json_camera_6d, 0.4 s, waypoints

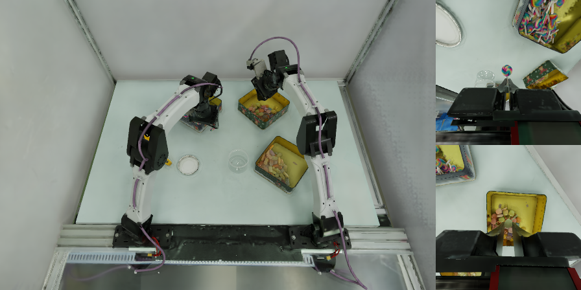R 183 -210 1100, -38 2 92, 72 -63 31, 20. L -13 -76 1009, 7 39 92, 23 -90 36, 4. Camera 951, -3 -51 -86
{"right": {"position": [0.183, -0.210, 1.100], "rotation": [-0.583, -0.780, -0.229, 0.716, -0.626, 0.309], "gripper": 0.020}, "left": {"position": [-0.013, -0.076, 1.009], "rotation": [-0.970, -0.191, 0.151, 0.234, -0.902, 0.364], "gripper": 0.004}}

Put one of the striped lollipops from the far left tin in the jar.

{"right": {"position": [0.183, -0.207, 1.104], "rotation": [-0.584, -0.781, -0.221, 0.717, -0.624, 0.311], "gripper": 0.000}, "left": {"position": [0.030, -0.034, 0.972], "rotation": [-0.910, -0.390, 0.143, 0.416, -0.859, 0.298], "gripper": 0.000}}
